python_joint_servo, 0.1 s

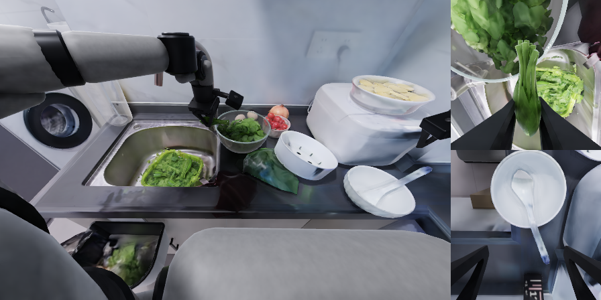R joints -59 131 -50 -132 15 -8 -74, 286 -405 190, 0 0 -100, 100 1 0, 89. L joints -81 55 -68 -117 3 38 -74, 482 120 144, 11 -6 -99, -96 23 -12, 24. Torso joints 519. Base. Camera 66 62 436, 70 1 -72, 1 -100 0
right.servo_j([-1.031, 2.283, -0.880, -2.309, 0.269, -0.134, -1.298])
right.gripper.move(0.089)
left.servo_j([-1.405, 0.964, -1.178, -2.036, 0.061, 0.655, -1.295])
left.gripper.move(0.024)
torso.move(0.519)
base.move(0.000, 0.000, 0.000)

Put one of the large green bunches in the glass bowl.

left.servo_j([-1.395, 0.764, -1.146, -1.886, 0.006, 0.660, -1.345])
left.gripper.move(0.023)
